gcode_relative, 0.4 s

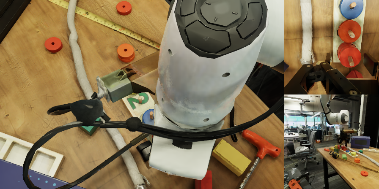R 613 149 45, 1 0 -100, -95 33 -1, 56. Camera 777 203 560, -36 -29 -88, -66 75 2

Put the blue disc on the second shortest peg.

G91 G1 X-11.6 Y-34.0 Z12.1 A0.0 B0.0 C0.0 S55.2
